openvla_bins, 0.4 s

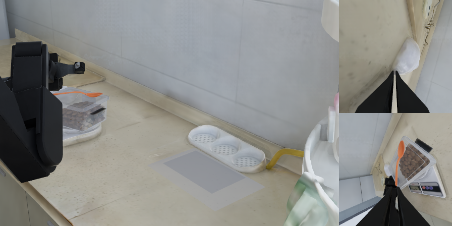R -315 -87 1318, 11 22 97, 9 97 -23, 12. L -428 -27 1619, 14 24 96, 9 -97 22, 4. Camera 621, 0 -92 -39

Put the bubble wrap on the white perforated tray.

147 130 108 136 156 152 36 128 100 121 140 129 127 0
